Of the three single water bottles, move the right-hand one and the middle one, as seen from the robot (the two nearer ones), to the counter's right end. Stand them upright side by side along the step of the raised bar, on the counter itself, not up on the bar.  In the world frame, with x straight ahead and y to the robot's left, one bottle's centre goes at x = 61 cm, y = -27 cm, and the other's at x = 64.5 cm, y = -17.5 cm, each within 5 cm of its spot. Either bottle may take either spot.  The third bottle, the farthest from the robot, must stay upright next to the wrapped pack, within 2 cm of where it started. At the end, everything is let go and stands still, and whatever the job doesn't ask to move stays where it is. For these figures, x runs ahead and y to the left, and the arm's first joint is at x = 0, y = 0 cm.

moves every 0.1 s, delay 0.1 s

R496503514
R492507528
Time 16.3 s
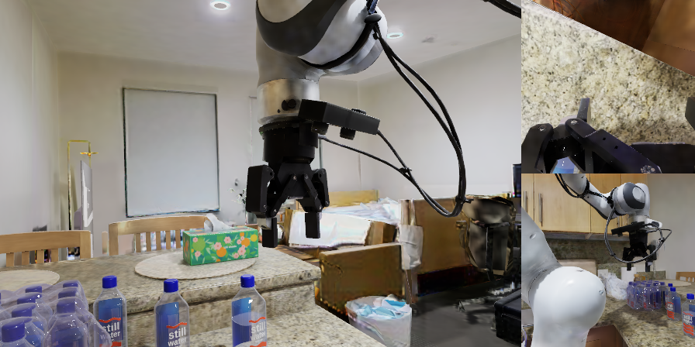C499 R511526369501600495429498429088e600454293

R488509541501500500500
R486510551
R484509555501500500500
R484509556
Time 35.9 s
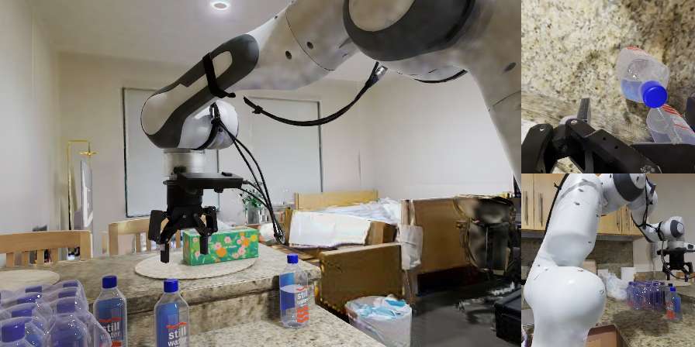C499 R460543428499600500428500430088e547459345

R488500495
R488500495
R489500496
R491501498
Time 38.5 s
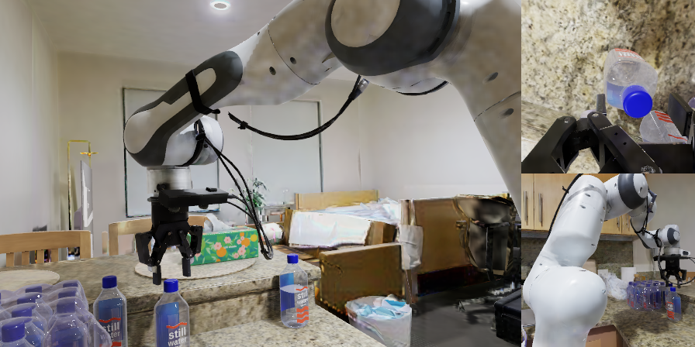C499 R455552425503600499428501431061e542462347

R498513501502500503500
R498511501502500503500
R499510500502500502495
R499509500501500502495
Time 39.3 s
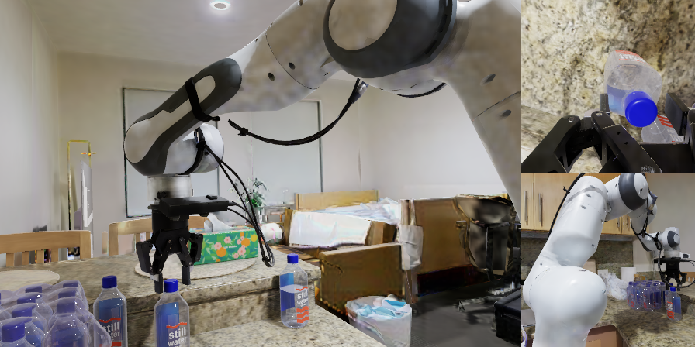C499 R455555425503600499428501431056e542462348

R498504501502500503500
R498503500
R500502499
R501501498
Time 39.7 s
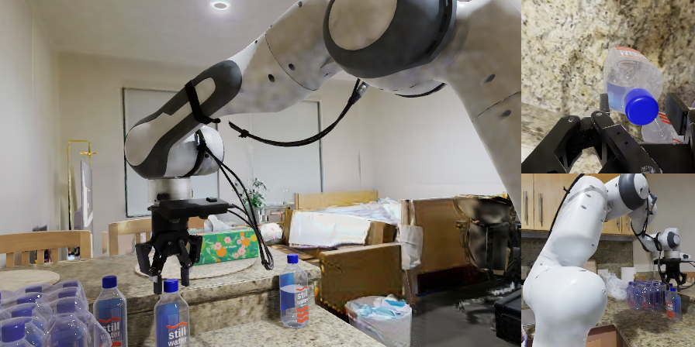C499 R454557426501600500428501431056e542462348

R501499498
R502497497
R501496498
R501497498
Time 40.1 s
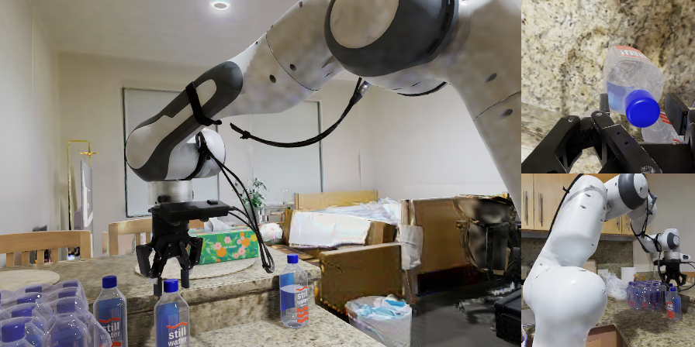C499 R454557426500600501428501431056e542462347

R500498499
hold
hold
hold
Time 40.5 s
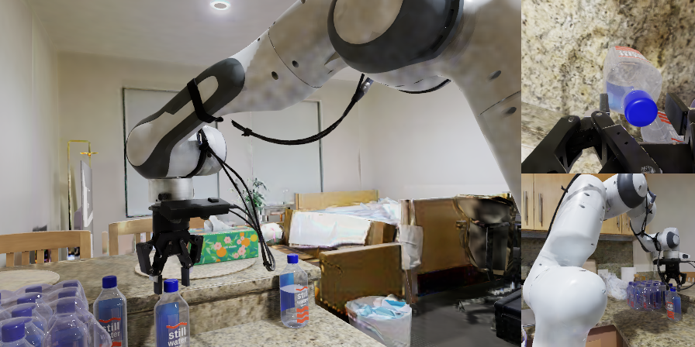C499 R454556425500600501428501431056e543461347

R500501500499500500460
R499501500499500500460
R499501500499500500460
R499501500499500500460
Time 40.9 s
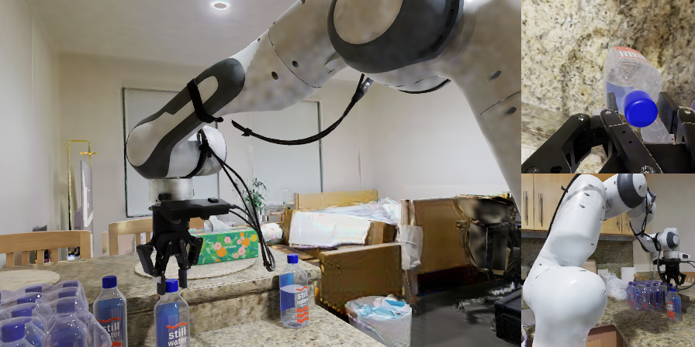C499 R454556425500600501428501431033e543461347

R499501500499500500467
R499501500499500500471
R500501501499500500471
R500501501499500499471
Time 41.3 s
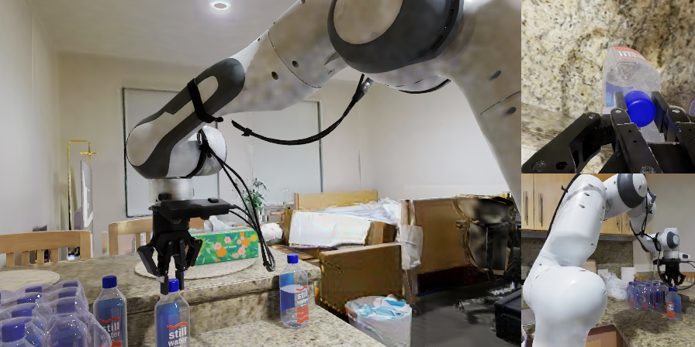C499 R454556425500600501427500431029e543461347

hold
hold
hold
hold
R499486501
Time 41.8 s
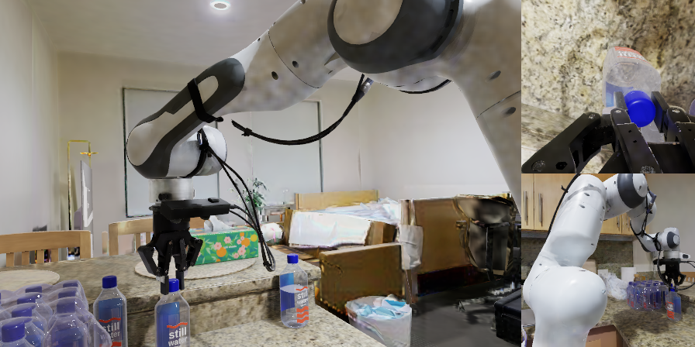C499 R454556425500600500427500431029e543461347

R499471501
R499472502
R499478502
R500487501
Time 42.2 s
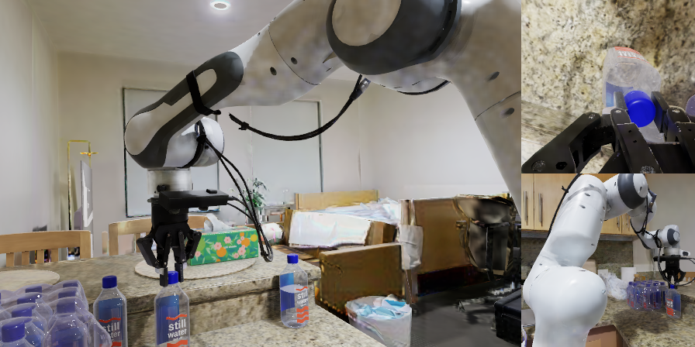C499 R454551425501600499428500431029e542462347

R501493500
R501494500
R501494500
R501494500
R502495500
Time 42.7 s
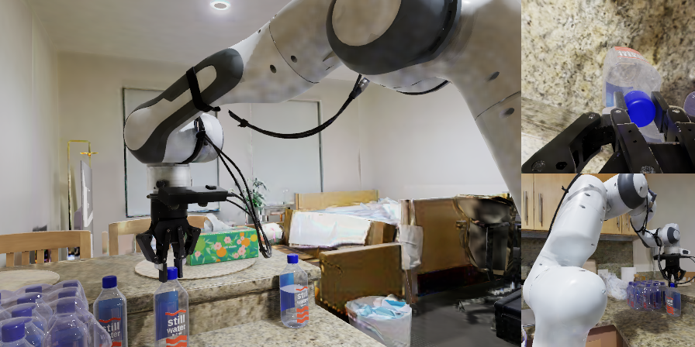C499 R454550426501600500428500431029e542462347

R502496499
R503497499
R502499499
R502500499
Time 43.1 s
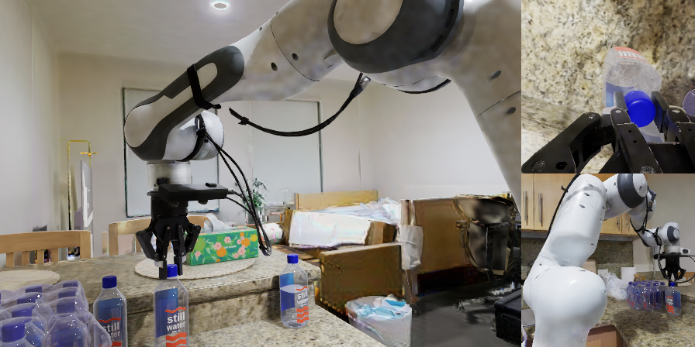C499 R454548426501600500428500431029e543461347

R502502499
R502502499
R502502499
R502502499
R501501500
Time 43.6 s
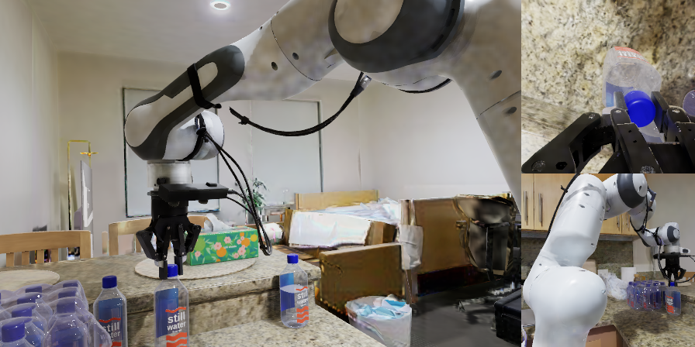C499 R454549425501600500428500431029e543461347

hold
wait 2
R511500511
R522500521
R532500530
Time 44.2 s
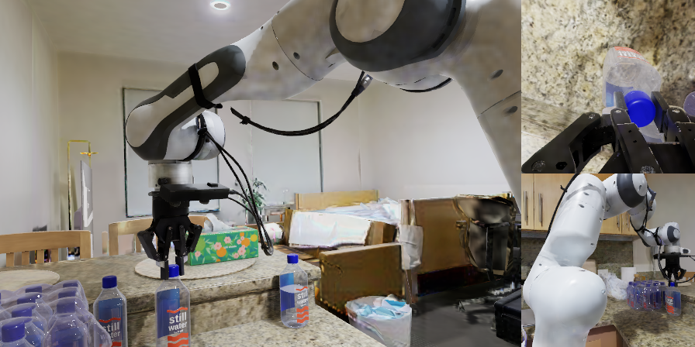C499 R456549427501600499428500431029e544461347

R529500527
R529500527
R528500526
R530500529501499502490
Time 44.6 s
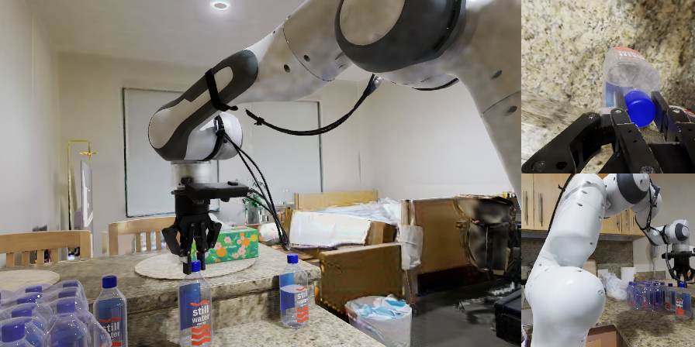C499 R466549435502600500427501431029e547460349

R524500524
R525500525
R525500526
R528500530
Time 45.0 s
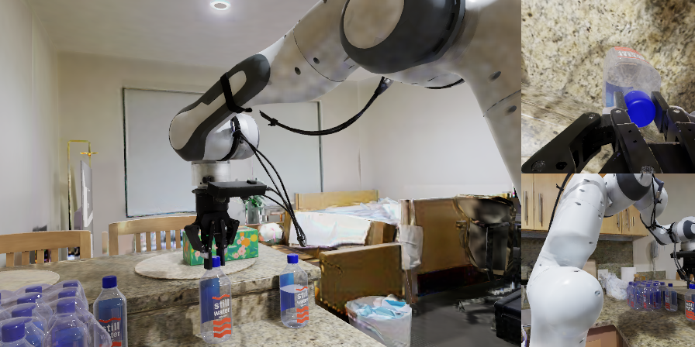C499 R476548443502600500428502431029e549460350

R521500525
R522501526
R522501528
R525501531
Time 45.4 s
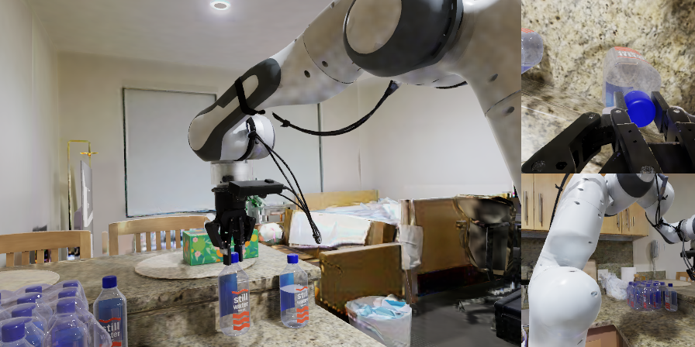C499 R486548450502600500428502431029e551460352

R519501528
R515506526
R510511524
R506514523
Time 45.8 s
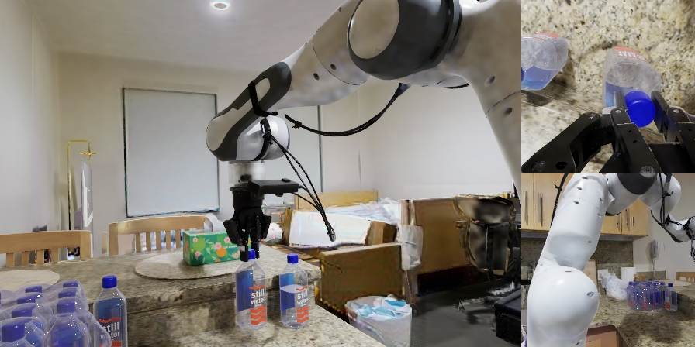C499 R495548456502600500428501431029e553460353

R504516522
R502515521
R500513519
R499511518
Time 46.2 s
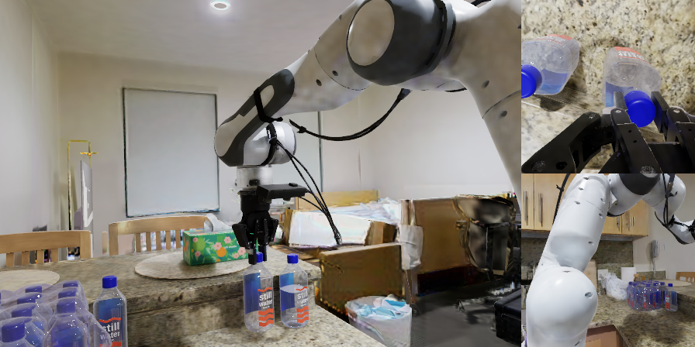C499 R499552459502600500428501431029e553461355

R498509517501500503490
R495510515501500503490
R494512513
R492513511
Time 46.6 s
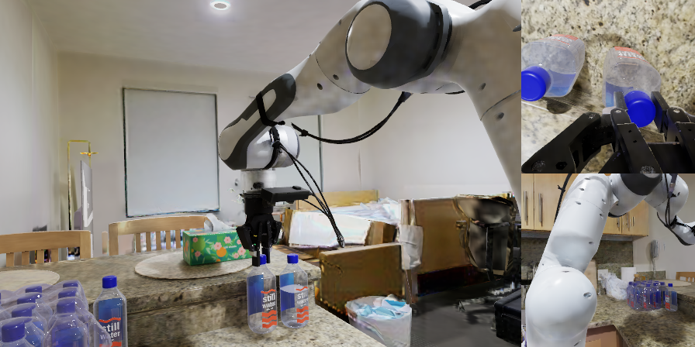C499 R500553461501600500428501430029e553461356

R492511510
R492509510
R493507509
R493506509
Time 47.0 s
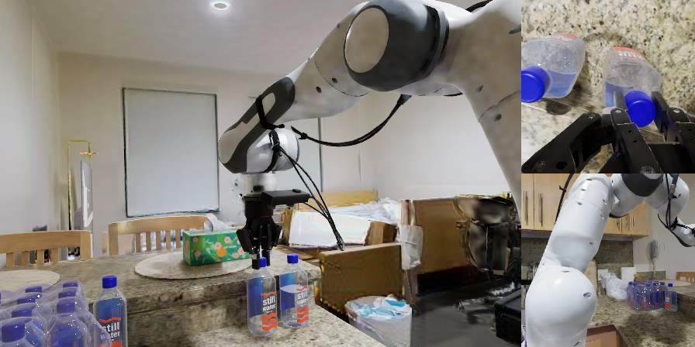C499 R500555461501600500428501430029e553462357

R493505509
R493505509
R494505508
R495503506
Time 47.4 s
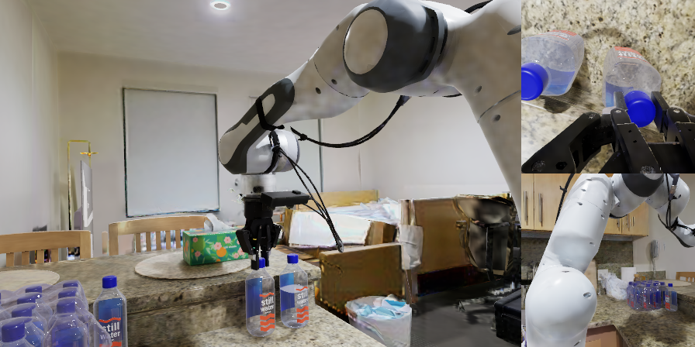C499 R499556462500600500428500431029e553462357

R496501505
R497500503
R498500502
hold
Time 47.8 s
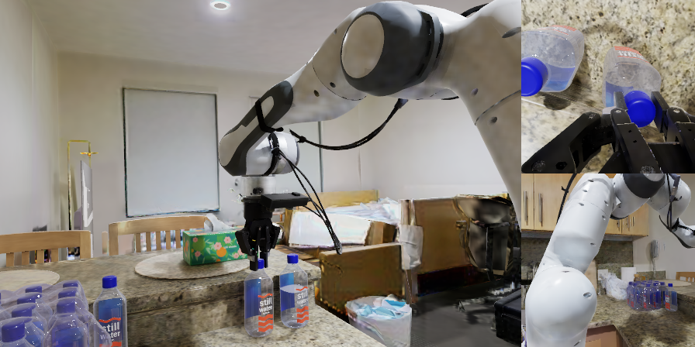C499 R498556463499600501428500431029e552463358

hold
hold
hold
hold
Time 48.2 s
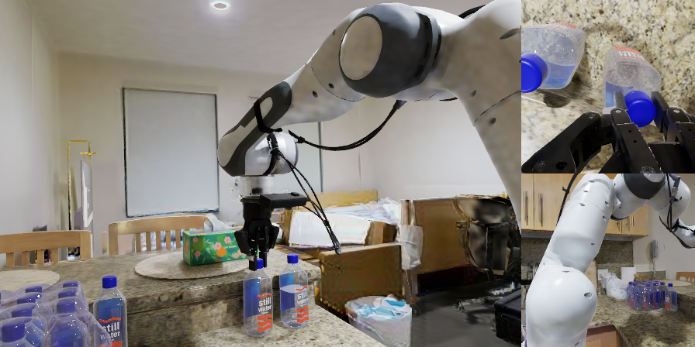C499 R498556464499600501428500430029e552463358

R501500499500500499515
R501500499500500499515
R501500499500500499515
R501500499500500499508
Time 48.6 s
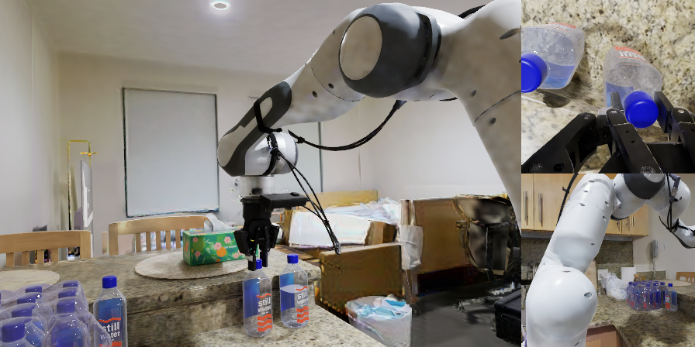C499 R498556463499600501428500430044e552463358

hold
hold
hold
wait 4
R501481499500501500522
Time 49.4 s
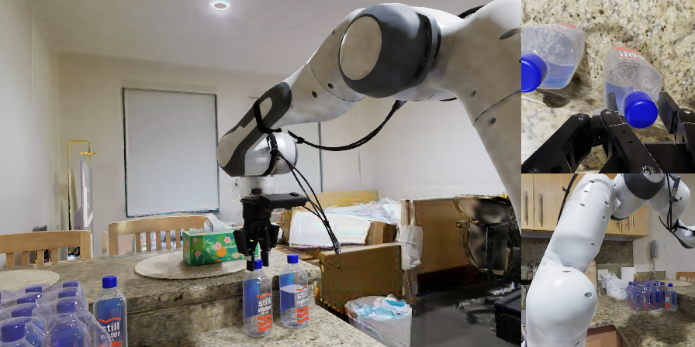C499 R498556463500600501428500430044e552463358

R501463499500501500522
R507443492499501500540
R514429483499501499532
R514444483499501499522
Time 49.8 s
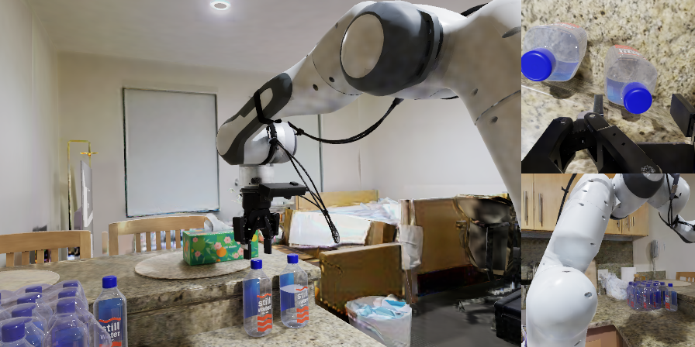C499 R499545463500600500429500430075e553462356

R510465487500501500513
R505487491
R503500495
R502504495
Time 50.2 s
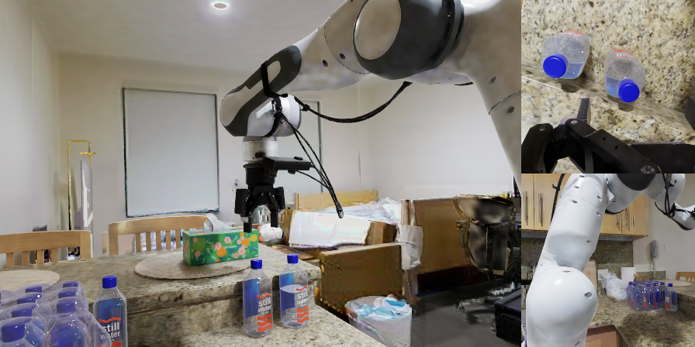C499 R501535461500600501428501430088e555459353

R502503496
R501502496
R501501497
R500499498
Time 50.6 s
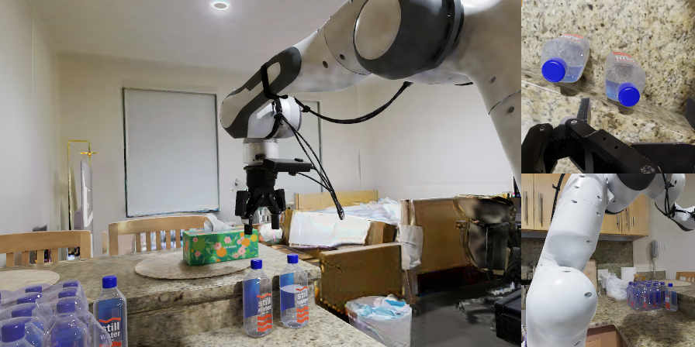C499 R501536460501600500428500431088e555459353

R500498498
R500498499
R500498499
hold
hold
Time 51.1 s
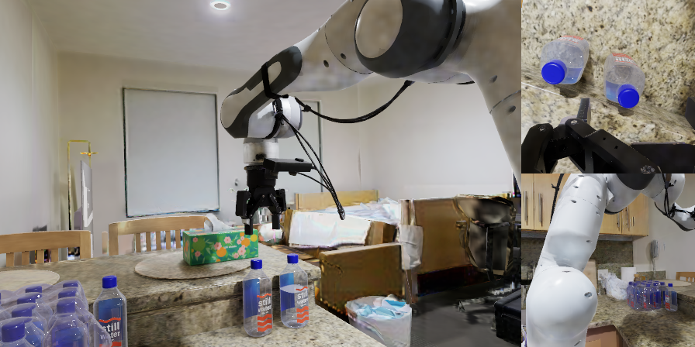C499 R502536459501600500428500431088e556459353

hold
hold
R499501502
R499500502
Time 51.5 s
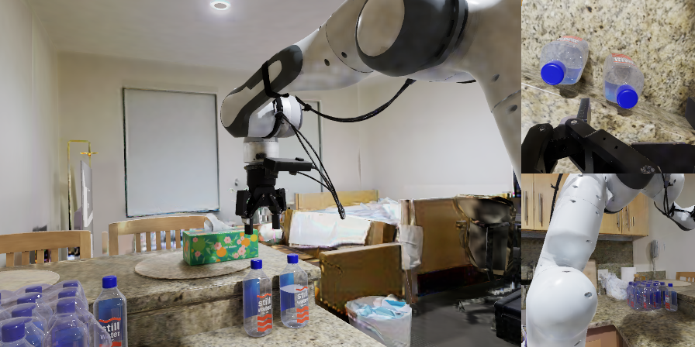C499 R502536459501600500428500431088e556459352

hold
hold
hold
hold
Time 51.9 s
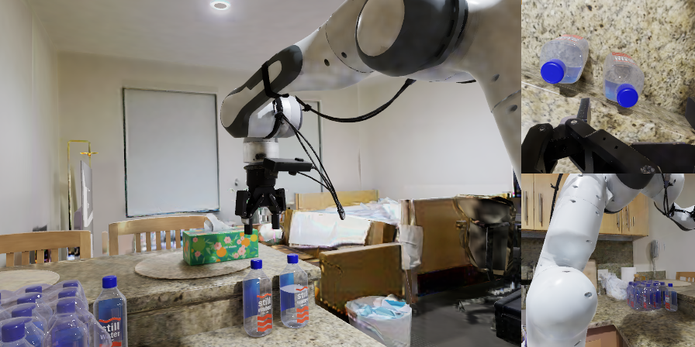C499 R501536459500600500428500431088e556459352

hold
hold
hold
hold
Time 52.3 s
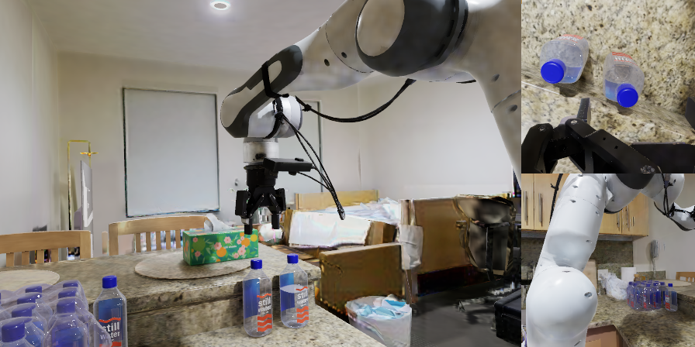C499 R501536459500600500428500431088e556459352

hold
hold
hold
hold
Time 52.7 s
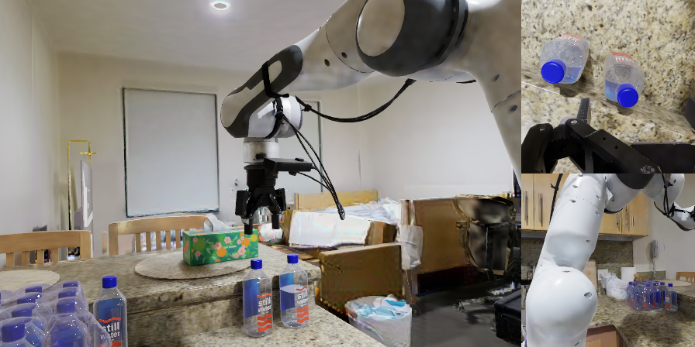C499 R501536459500600500428500431088e556459352

hold
hold
hold
hold
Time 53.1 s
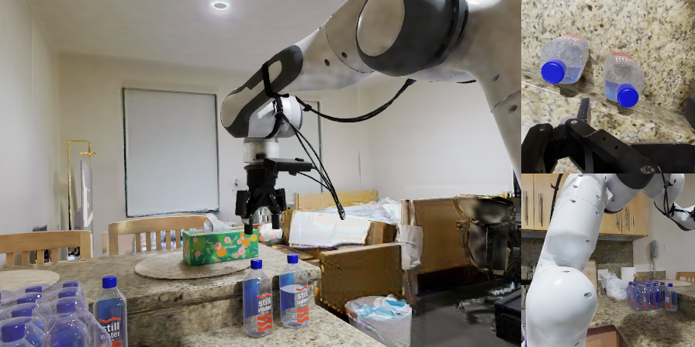C499 R501536459500600500428500431088e556459352

done
